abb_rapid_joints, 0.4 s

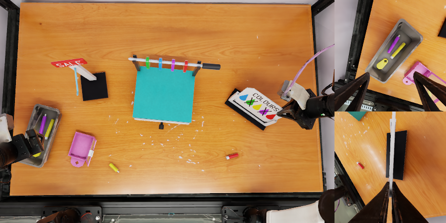R joints -21 119 100 -83 -20 -75, 348 -375 109, -7 39 -92, 78 -55 -29, 3. L joints 22 80 58 -56 0 0, 252 410 114, 18 8 -98, 38 -92 0, 88. Camera 298 -3 755, 8 -2 -100, 0 -100 2
T_ROB_R: MoveAbsJ [-20.8,119.0,99.9,-83.1,-19.8,-74.8], vmax, fine, tool0;
T_ROB_R: g_MoveTo 3.4;
T_ROB_L: MoveAbsJ [21.6,79.9,57.9,-56.3,-0.3,0.2], vmax, fine, tool0;
T_ROB_L: g_MoveTo 87.9;

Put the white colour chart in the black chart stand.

T_ROB_R: MoveAbsJ [-20.5,116.5,94.4,-78.0,-19.7,-73.9], vmax, fine, tool0;
T_ROB_R: g_MoveTo 0.0;
T_ROB_L: g_MoveTo 88.4;
